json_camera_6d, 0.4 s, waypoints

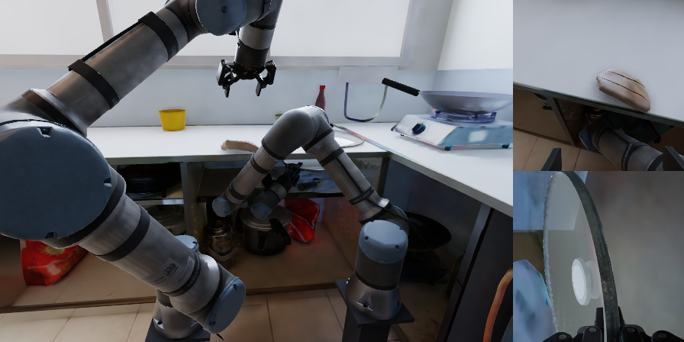R 201 -24 1193, 62 -61 50, -27 -76 -59, 12. L -41 -215 727, -22 51 83, 94 -12 32, 88. Camera 935, 0 -94 -35
{"right": {"position": [0.201, -0.024, 1.193], "rotation": [-0.741, -0.230, 0.630, -0.266, -0.762, -0.591], "gripper": 0.012}, "left": {"position": [-0.041, -0.215, 0.727], "rotation": [-0.263, -0.854, 0.448, 0.939, -0.120, 0.321], "gripper": 0.088}}

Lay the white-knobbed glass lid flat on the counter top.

{"right": {"position": [0.134, 0.018, 1.051], "rotation": [-0.885, -0.157, 0.439, -0.184, -0.749, -0.637], "gripper": 0.000}, "left": {"position": [-0.041, -0.215, 0.727], "rotation": [-0.263, -0.854, 0.449, 0.939, -0.120, 0.321], "gripper": 0.088}}
